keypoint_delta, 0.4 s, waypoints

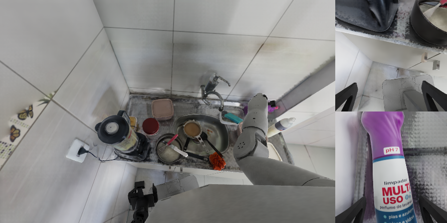R 677 837 500, 49 84 22, -4 27 -96, 75. L -125 778 -19, -8 76 64, 99 -1 13, 89. Base. Head -15 60. Camera 1035, 0 87 49, 100 0 0

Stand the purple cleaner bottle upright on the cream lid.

R533508497458508519458519513 L500500500500500500500500500 B500500500 E500501
